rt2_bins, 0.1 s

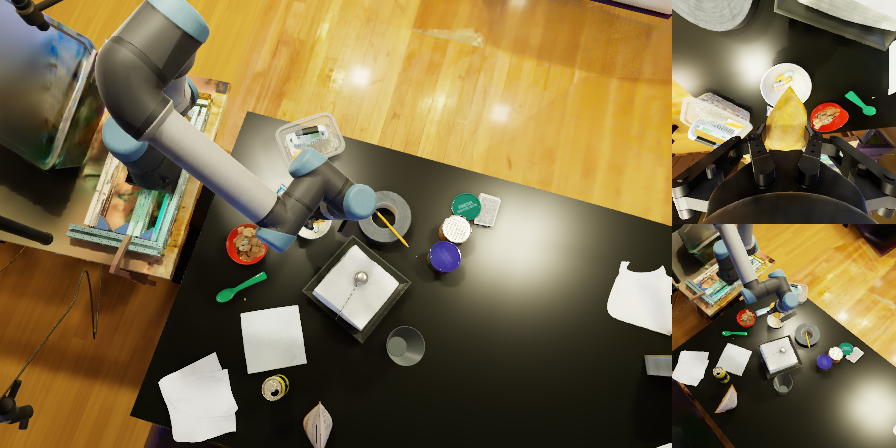R 463 -40 175, -48 13 -87, -26 -97 0, 55. Camera 616 -389 1405, -5 25 -97, 97 22 0

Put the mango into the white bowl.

0 126 129 108 128 128 128 134
